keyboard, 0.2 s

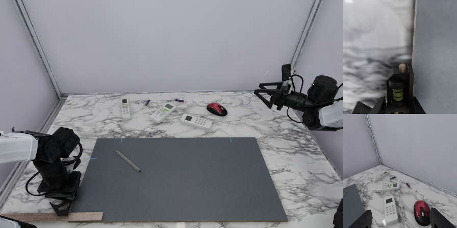R 314 445 651, -82 -1 57, 56 19 81, 68. L -326 630 345, 0 100 0, 100 0 1, 29. Camera 656, -1 65 76, 100 1 0

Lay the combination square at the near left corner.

L> a1 f1 s1 z30
